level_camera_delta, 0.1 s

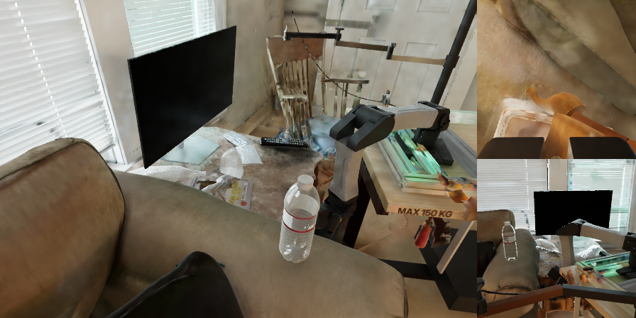R 200 788 601, -37 86 -36, -90 -43 -8, 0. Camera 638, 0 55 84, 100 0 0

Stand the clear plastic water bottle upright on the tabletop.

R490510525508503505500
